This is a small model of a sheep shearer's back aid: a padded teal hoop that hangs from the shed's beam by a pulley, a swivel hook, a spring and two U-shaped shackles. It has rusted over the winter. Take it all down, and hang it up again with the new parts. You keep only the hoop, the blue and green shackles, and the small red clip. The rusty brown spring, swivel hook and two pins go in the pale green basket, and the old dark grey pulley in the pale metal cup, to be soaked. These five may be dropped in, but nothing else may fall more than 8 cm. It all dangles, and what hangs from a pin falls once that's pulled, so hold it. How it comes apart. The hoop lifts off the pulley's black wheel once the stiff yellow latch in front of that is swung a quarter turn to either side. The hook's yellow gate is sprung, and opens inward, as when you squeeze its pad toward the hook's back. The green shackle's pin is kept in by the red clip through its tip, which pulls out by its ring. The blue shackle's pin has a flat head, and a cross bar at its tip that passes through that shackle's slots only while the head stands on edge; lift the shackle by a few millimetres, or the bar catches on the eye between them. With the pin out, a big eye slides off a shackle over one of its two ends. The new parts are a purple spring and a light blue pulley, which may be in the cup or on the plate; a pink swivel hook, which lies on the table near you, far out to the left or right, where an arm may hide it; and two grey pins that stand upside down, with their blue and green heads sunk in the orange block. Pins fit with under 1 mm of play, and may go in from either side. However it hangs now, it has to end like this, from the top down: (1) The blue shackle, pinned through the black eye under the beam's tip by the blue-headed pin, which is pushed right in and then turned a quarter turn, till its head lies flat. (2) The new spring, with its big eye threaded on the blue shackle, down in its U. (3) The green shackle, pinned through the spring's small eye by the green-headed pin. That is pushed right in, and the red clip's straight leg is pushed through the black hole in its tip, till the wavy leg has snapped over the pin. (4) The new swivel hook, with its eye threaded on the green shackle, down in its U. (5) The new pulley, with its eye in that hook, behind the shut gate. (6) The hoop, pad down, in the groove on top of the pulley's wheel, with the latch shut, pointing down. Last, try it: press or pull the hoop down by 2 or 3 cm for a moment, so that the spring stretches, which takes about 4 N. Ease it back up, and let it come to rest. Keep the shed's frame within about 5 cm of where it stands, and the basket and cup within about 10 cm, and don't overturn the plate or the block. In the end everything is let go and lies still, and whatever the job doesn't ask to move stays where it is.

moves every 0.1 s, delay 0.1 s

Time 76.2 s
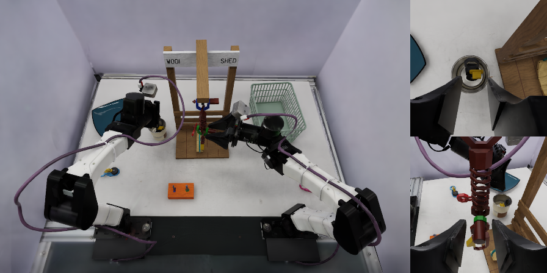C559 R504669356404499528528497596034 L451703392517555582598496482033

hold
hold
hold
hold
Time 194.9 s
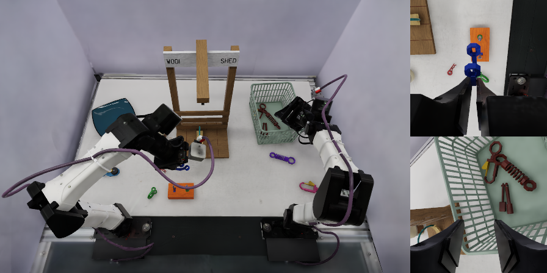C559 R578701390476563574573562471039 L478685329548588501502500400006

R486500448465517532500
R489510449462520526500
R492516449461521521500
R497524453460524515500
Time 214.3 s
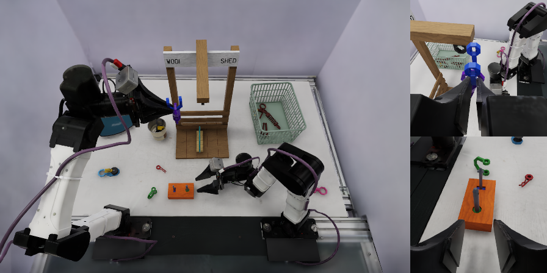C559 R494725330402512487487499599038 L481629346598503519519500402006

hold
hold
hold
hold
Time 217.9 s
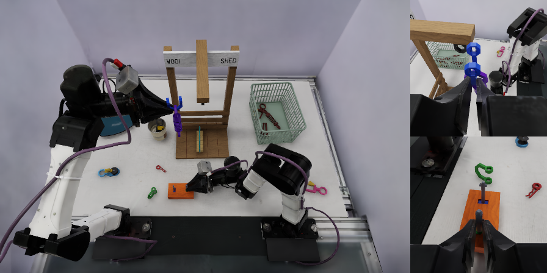C559 R484727328402513487487500599007 L481629346598503519519499402006

hold
hold
hold
hold
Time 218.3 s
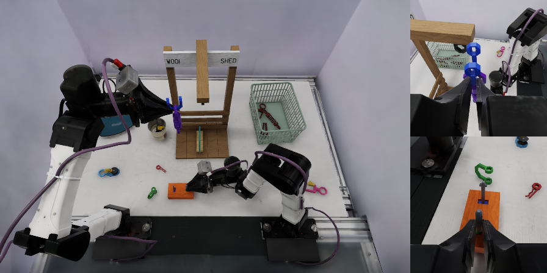C559 R484727328402513487487499599007 L481629346598503519519499402006

hold
hold
R500500500500500500493
R501501500
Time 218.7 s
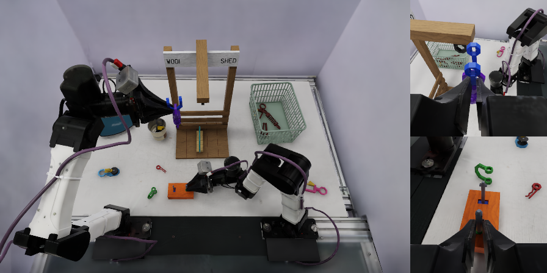C559 R484727328402513487487499599007 L481629346598503519519499402006

R501498500499500499493
R501495500
R501491499
R501487499
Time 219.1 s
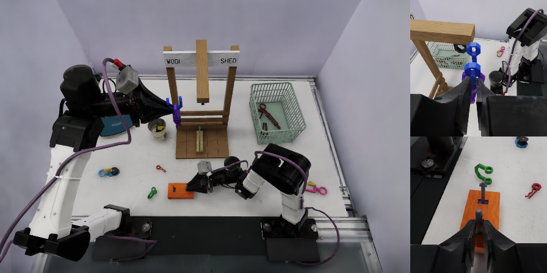C559 R484727328402513487487500599007 L481629346598503519519499402006

R500482499
R500480499
R500482499
R500483500
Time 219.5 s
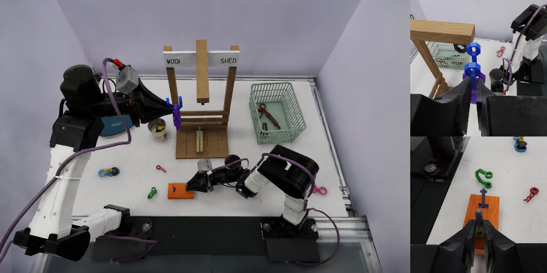C559 R485722328402513487487499599007 L481629346598503519519499402006

R499485500500500499493
R499486500
R499488500
R499490501
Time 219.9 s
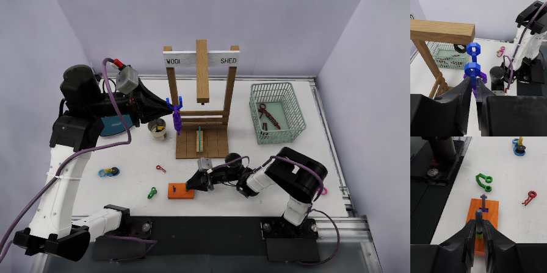C559 R485720328402513487487500599007 L481629346598503519519499402006

R498491501
R498492501
R498491502
R498491502
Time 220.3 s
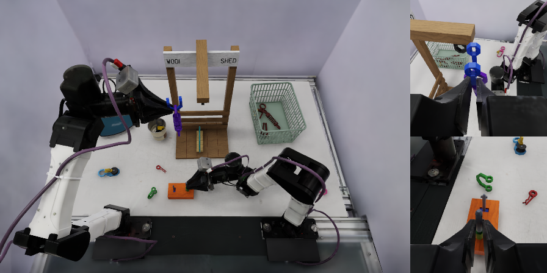C559 R485720327402514487487501599007 L481629346598503519519499402006

R498490502
R499491501
R499495501
hold
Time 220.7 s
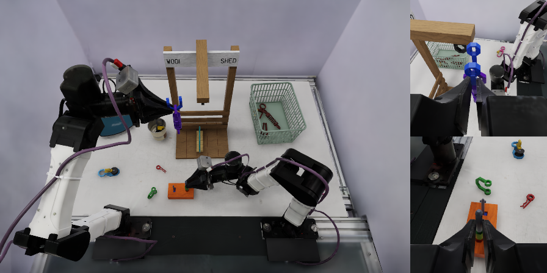C559 R484716328402513487487499599007 L481629346598503519519499402006

R500503500
R500502500
hold
hold
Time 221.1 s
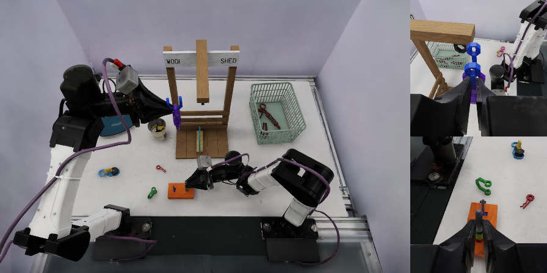C559 R484717328402514487487500599007 L481629346598503519519499402006

hold
hold
hold
hold
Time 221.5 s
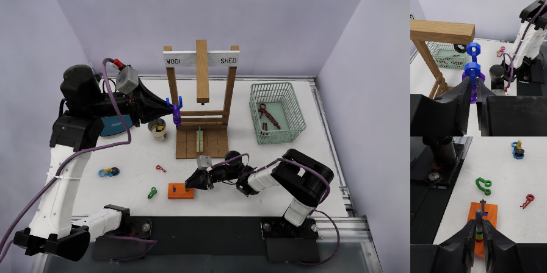C559 R484717328402514487487500599007 L481629346598503519519499402006

hold
hold
hold
hold
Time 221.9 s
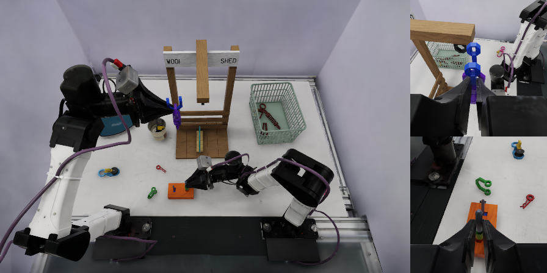C559 R484717328402514487487499599007 L481629346598503519519499402006

hold
hold
hold
hold
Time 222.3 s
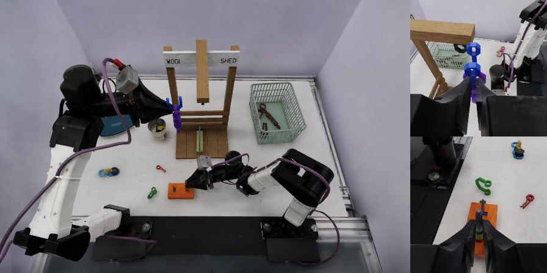C559 R484717328402514487487499599007 L481629346598503519519499402006

hold
hold
hold
hold
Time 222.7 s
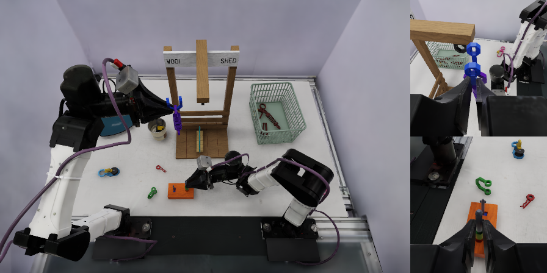C559 R484717328402514487487500599007 L481629346598503519519499402006

hold
hold
hold
R501501500499500500493
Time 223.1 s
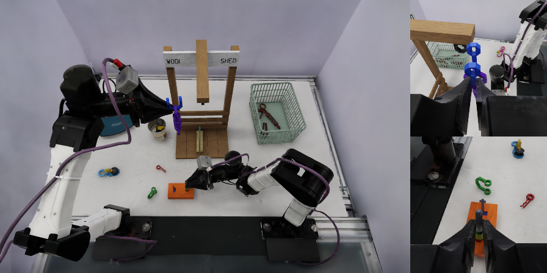C559 R484717328402514487487500599007 L481629346598503519519499402006

R502502500498500498493
R498503504497502495493
R495503508495503492493
R489504516493505487493
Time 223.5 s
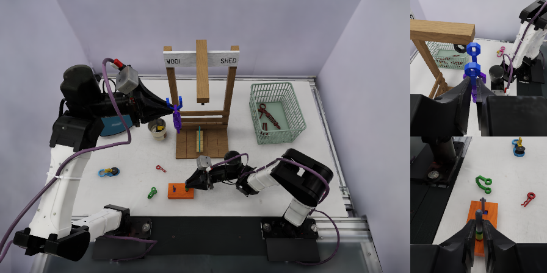C559 R484718329402516487488502599007 L481629346598503519519499402006

R485504521492507484493
R484509524491508479493
R485515525489509475493
R489523523487510469493
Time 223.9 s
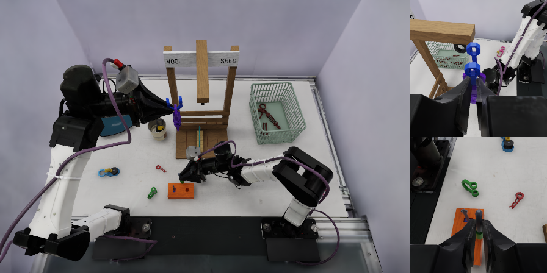C559 R476715337404527494495507600007 L481629346598503519519499402006

R494532520486511465493
R501538515485510461493
R507539511486509460493
R512537510489508458493
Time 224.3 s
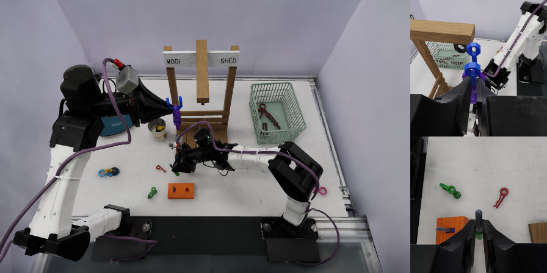C559 R469719346414552499508516598007 L481629346598503519519499402006

R516534509491507458493
R522531510493505457493
R526528511495504457493
R534525512497502456493
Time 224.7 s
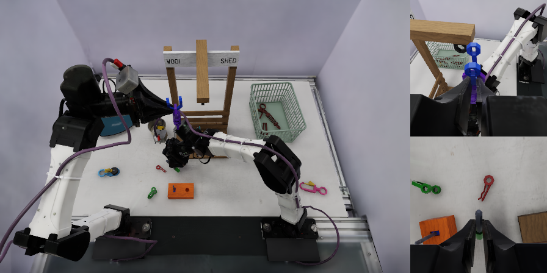C559 R466725353436577501519515597007 L481629346598503519519499402006

R540522510498500455493
R544518505499497456493
R547514501500495457493
R547514494499494460493
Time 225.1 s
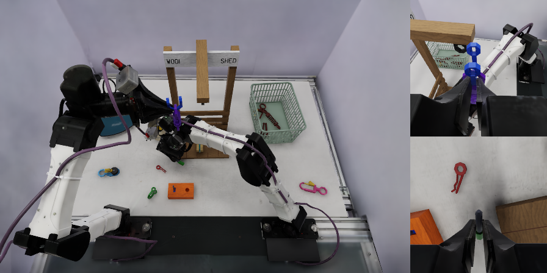C559 R468729360464593504522504597007 L481629346598503519519499402006

R546513490499494464493
R542513487498495470493
R537513486498496475493
R529511488498497482493
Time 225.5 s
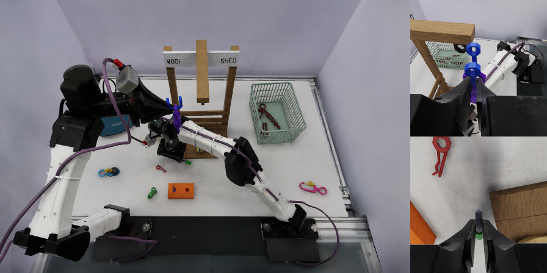C559 R474734359488599504517498598007 L481629346598503519519499402006

R522509491498499487493
R518508493498499491493
R517509494497500492493
R517510493497500493493
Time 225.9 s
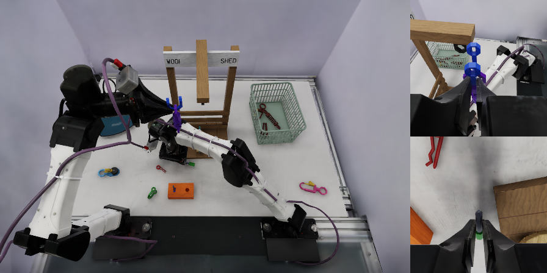C559 R476736358494600505516496599007 L481629346598503519519499402006

R515510493496500493493
R515509493497500493493
R512504495497500495493
R512503495497500495493
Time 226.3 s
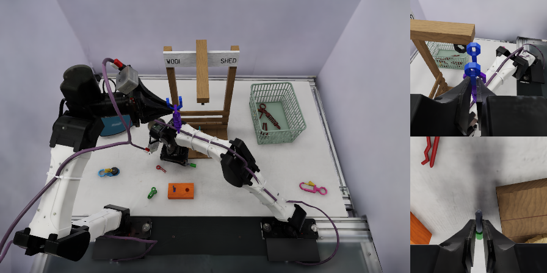C559 R477738358496600504516497599007 L481629346598503519519499402006

R512503495497500495493
R512503495497500495493
R512503495497500495493
R511503495497500495493
R511503494498500495493
R509503495498500496493
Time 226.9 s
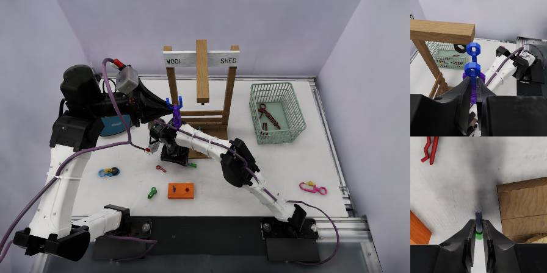C559 R478738357498600503515497599007 L481629346598503519519499402006

R506502497
R503500499
hold
hold
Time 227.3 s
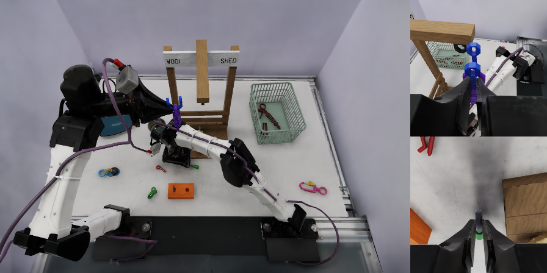C559 R480739356501600501515498599007 L481629346598503519519499402006

R498499501
R498498501
R498498501
R498498501
R498498501
R498499501
R498499501
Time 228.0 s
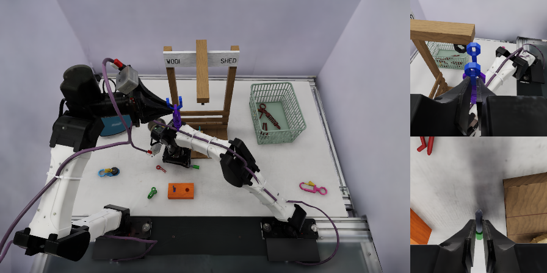C559 R480739356501600501515499599007 L481629346598503519519499402006

R498499501
R498498501
R498499501
R498499501
R499499501
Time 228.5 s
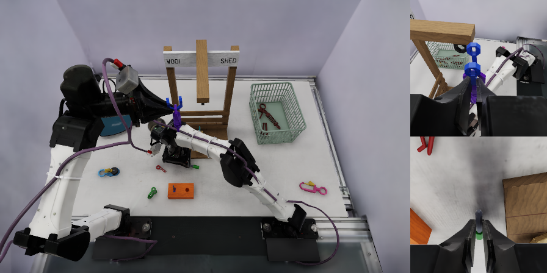C559 R480739356501600502515498599007 L481629346598503519519499402006

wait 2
R499499500500501501528
R499500500500501501528
R500499500500501500525
R500499499
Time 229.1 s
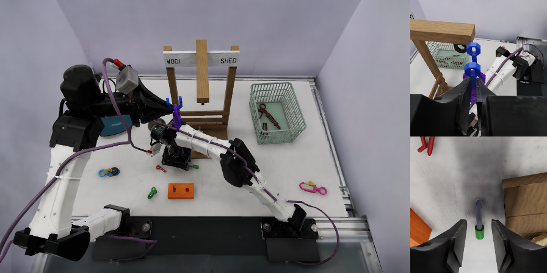C559 R480739356500600502515498599034 L481629346598503519519499402006

R498496500500501501500
R495492500500501503500
R489488502500503508500
R483486502499506512500
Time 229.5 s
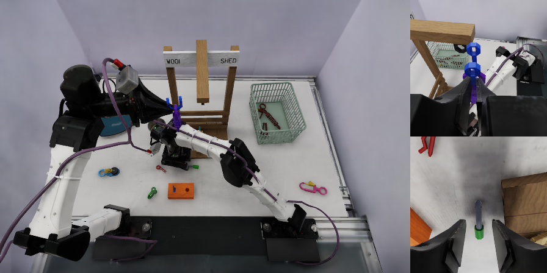C559 R479738357499600502515498599034 L481629346598503519519499402006

R475482501500508518500
R467477499500510525500
R465474496501510530500
R461470495503510535500
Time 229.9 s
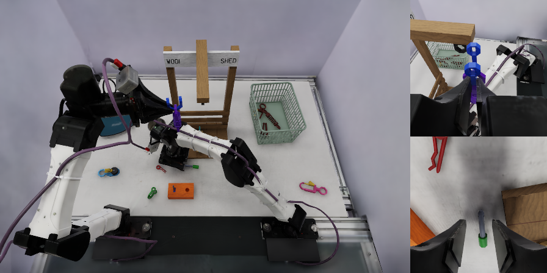C559 R475738355488599502522501598034 L481629346598503519519499402006

R461472493506508537500
R461475492509507538500
R465476491512505538500
R467474491515504538500
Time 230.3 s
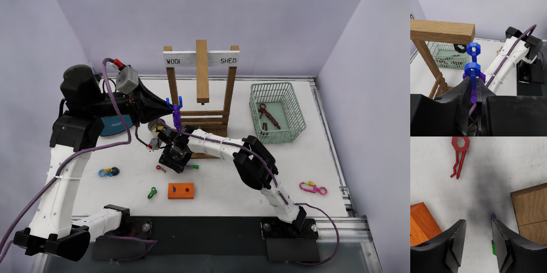C559 R473736352464593509529502596034 L481629346598503519519499402006

R468463491517504541500
R469452493519505543500
R471439494518506546500
R473429494518507549500
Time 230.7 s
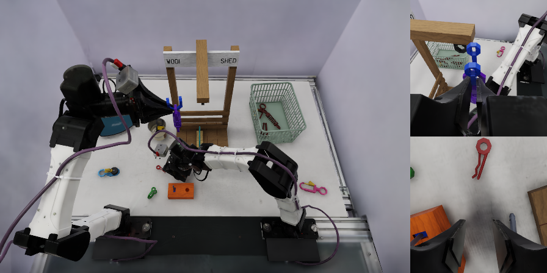C559 R472733345441578520531499595034 L481629346598503519519499402006

R478426488516506550500
R484426482514504549500
R492438476512502545500
R499448472511501541500
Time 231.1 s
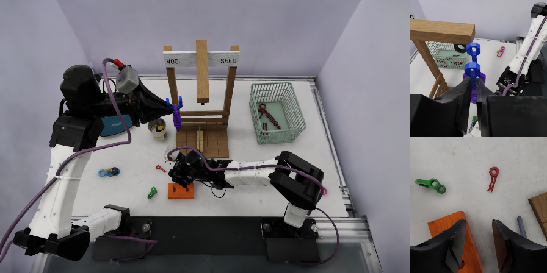C559 R471722338419550530534500594034 L481629346598503519519499402006

R506466471510500534500
R511477472509499528500
R512488479508500520500
R513496486507500515500
